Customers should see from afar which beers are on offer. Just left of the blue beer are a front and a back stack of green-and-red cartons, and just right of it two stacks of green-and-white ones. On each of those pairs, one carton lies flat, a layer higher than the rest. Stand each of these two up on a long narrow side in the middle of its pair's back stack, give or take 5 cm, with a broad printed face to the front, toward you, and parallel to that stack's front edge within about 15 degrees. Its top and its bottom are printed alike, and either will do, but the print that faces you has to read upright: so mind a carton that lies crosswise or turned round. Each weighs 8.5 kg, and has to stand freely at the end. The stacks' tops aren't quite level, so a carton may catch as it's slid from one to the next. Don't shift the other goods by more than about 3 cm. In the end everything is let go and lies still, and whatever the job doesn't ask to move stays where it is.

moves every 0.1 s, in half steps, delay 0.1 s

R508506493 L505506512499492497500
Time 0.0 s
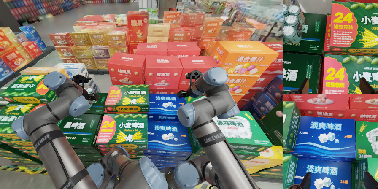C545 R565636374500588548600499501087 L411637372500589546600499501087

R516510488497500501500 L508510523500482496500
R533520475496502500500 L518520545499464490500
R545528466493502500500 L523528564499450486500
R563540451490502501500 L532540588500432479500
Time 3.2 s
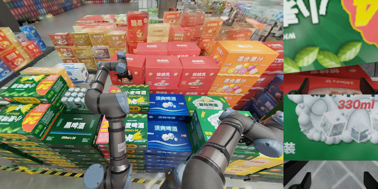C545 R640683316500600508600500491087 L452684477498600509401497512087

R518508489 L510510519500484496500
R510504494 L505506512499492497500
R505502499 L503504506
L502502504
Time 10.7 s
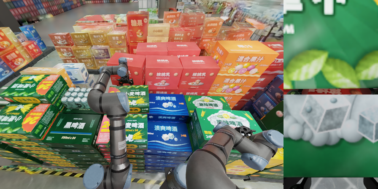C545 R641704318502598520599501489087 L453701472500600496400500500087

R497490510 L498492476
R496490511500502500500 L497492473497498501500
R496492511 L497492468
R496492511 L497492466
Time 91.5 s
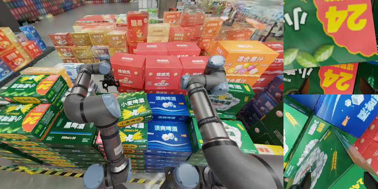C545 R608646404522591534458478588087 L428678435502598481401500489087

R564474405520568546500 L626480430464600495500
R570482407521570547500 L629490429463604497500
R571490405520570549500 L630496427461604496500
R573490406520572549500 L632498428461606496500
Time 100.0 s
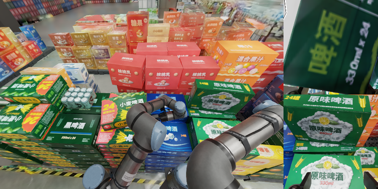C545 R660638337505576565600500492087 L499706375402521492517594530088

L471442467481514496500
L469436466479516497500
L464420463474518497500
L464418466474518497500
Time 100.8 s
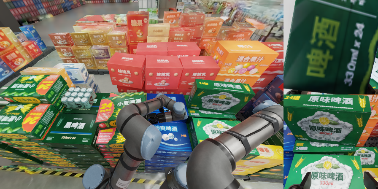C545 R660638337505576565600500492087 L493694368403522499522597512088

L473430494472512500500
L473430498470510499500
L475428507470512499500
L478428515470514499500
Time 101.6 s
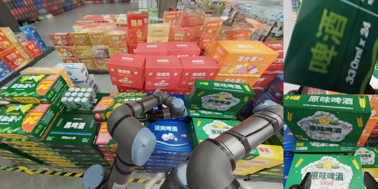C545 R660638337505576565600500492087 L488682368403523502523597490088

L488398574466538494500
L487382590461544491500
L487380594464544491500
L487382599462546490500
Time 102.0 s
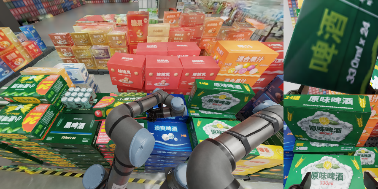C545 R660638337505576565600500492087 L488679371403525507524595482088

L488390588468540491500
L486382600465548489500
L486388591471542490500
L488410576477536491500
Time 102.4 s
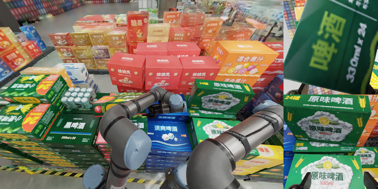C545 R660638337505576565600500492087 L488673377405529513525593472088

L488408585476542489500
L487408587479542488500
L490432566483532490500
L491444559484528491500
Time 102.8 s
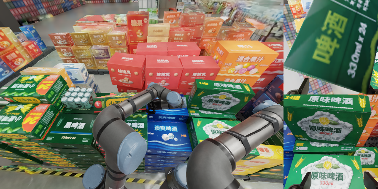C545 R660638337505576565600500492087 L487667383408533520524590463087

L492438567484530491500
L491442559489526491500
L492460534493516496500
L493478519497508498500
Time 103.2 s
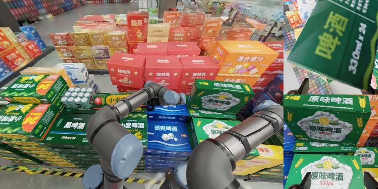C545 R660638337505576565600500492087 L487662389412538527523586455087

L496488511
L497492505
L498494503
L498496503
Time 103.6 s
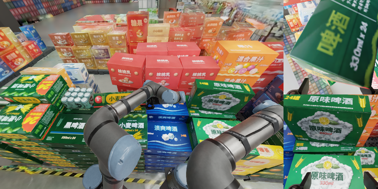C545 R660638337505576565600500492087 L486660391413539528523585453087

L498496503
L498496503
L498496503
L500496504
L501496503
L501496503
L499494506505506499500
L499494509510510494500
L499492518509520489500
L498490524507530483500
L499488530506540478500
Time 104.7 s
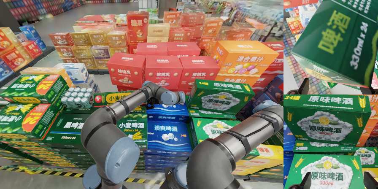C545 R660638337505576565600500492087 L486659392415541533523586454087

L497488533505546475500
L499486534504550472500
L499486534505552471500
L498488531506554469500
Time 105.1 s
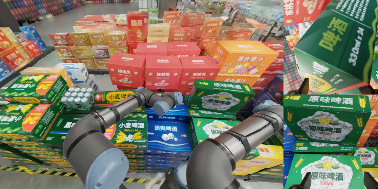C545 R660638337505576565600500492087 L486659395426548547524584451087

L498490527509554468500
L500492523509556473500
L502494520510560478500
L510494519508562491500
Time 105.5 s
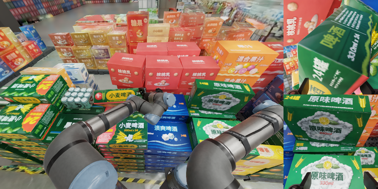C545 R660638337505576565600500492087 L487658399446556563523582447087

L515494518505564499500
L520492518503564511500
L525492517501562522500
L530494515499560530500
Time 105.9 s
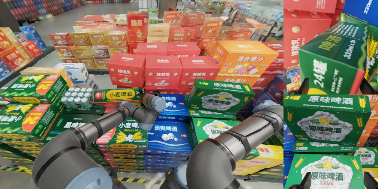C545 R660638337505576565600500492087 L488658401465556575511582444087

L532496512499558534500
L534498508498556536500
L534500506496556535500
L536502502496556535500
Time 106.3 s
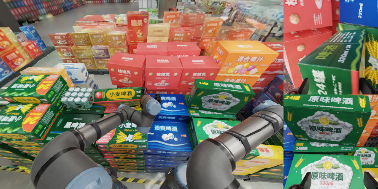C545 R660638337505576565600500492087 L492657403478553582486582444087

L535504499496556535500
L533504498496556535500
L533506496496556535500
L528506495493552535500
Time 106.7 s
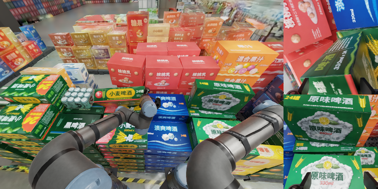C545 R660638337505576565600500492087 L496657403490552585462577449087

L525508496489548535500
L519512499482538536500
L514514504475528536500
L508514509468514535500
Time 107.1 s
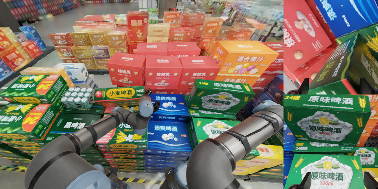C545 R660638337505576565600500492087 L499658402499555584441567455087

L505514512466502531500
L501514514464494530500
L499514513464488530500
L498514511470488524500
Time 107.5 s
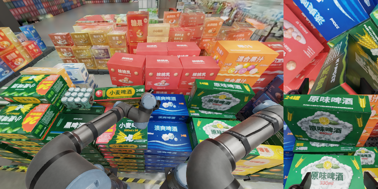C545 R660638337505576565600500492087 L500660404493565575432552449087

L498512508475490520500
L499508506483492513500
L500504504491496508500
L500502504494498506500
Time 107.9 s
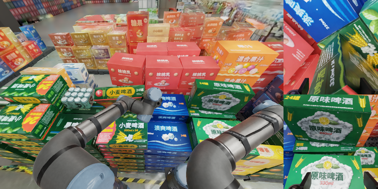C545 R660638337505576565600500492087 L500661405484572567430540441087

L501502503
hold
hold
hold
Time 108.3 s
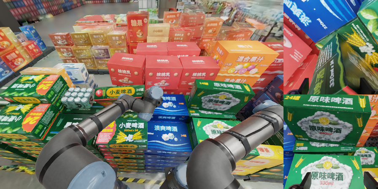C545 R660638337505576565600500492087 L500662405482573566430537439087

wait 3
L492502502
L482502503
L475502504498500499500
L469502505
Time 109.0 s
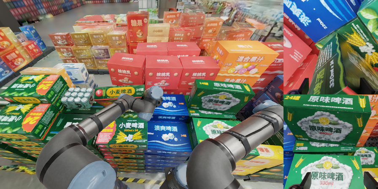C545 R660638337505576565600500492087 L499662406482573566429537440087

L471502506
L475502507
L480502507498500499500
L483502506496500500500
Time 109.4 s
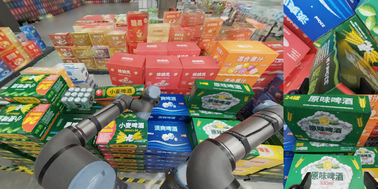C545 R660638337505576565600500492087 L496662406482574565430537439087

L487500506
L489500507
L492496509496500500500
L492496509
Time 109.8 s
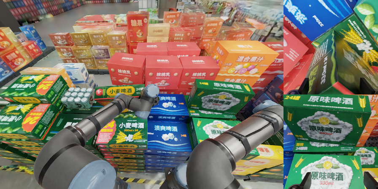C545 R660638337505576565600500492087 L495662407482575564430536439087

L494496510496498500500
L494496510
L495496513494500499500
L494496515493500500500
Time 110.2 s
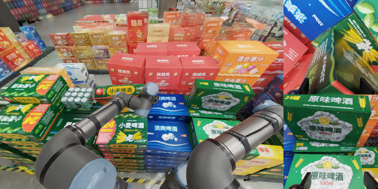C545 R660638337505576565600500492087 L494662408482576562430535438087

L494494518491500499500
L494494522488500500500
L494492527487500499500
L494492531484500500500
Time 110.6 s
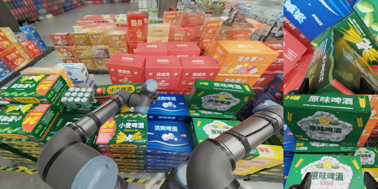C545 R660638337505576565600500492087 L494661410482578560430532437087

L493490535482500499500
L494490538479500500500
L494492543478500499500
L496492544478500499500
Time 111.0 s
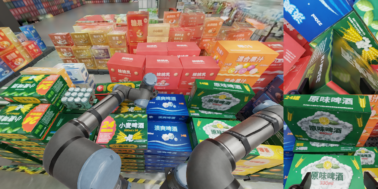C545 R660638337505576565600500492087 L493660414482582554430528434087

L494494534482500499500
L493494535482500499500
L493496535481500501500
L493498528486500501500
